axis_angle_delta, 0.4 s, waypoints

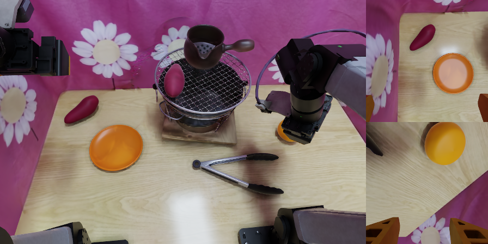R 223 -305 161, 11 -48 -87, 71 -57 41, 42. L 277 272 311, 49 1 -87, 0 -100 -1, 93. Camera -49 44 585, 58 -10 -81, -9 -99 6

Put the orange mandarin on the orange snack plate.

right position: 0.1 0.0 0.1; rotation: 0.03 -1.00 0.00 0.2; gripper: 3.7
